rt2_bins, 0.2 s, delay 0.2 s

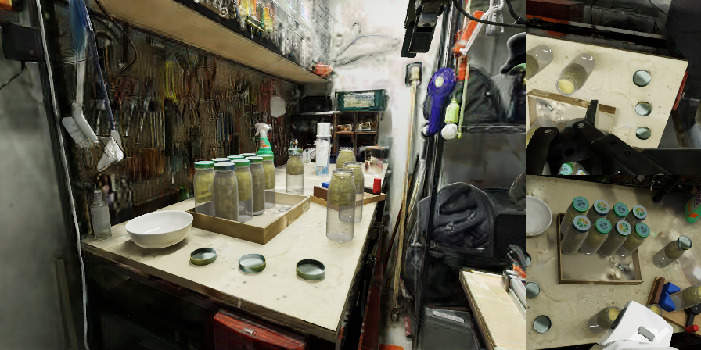R 308 60 350, 15 -14 -98, -12 98 -16, 88. Camera 311 492 262, 46 -87 -19, -88 -47 -1

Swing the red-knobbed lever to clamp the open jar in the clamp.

0 130 111 120 130 129 121 1
